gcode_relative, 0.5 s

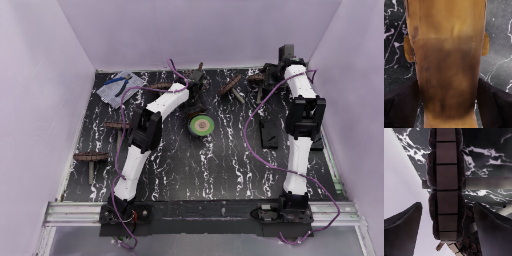R 595 -291 92, 48 8 -87, -87 16 -47, 66. L 442 36 34, 31 -1 -95, 31 -94 11, 65. Camera -175 19 951, 51 3 -86, 0 -100 -3

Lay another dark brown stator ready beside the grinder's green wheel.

T1 G91 G1 X1.6 Y0.9 Z-0.3 A0.0 B-0.2 C0.0 S12.2
T2 G91 G1 X0.2 Y0.0 Z0.2 A0.0 B0.0 C0.0 S23.6
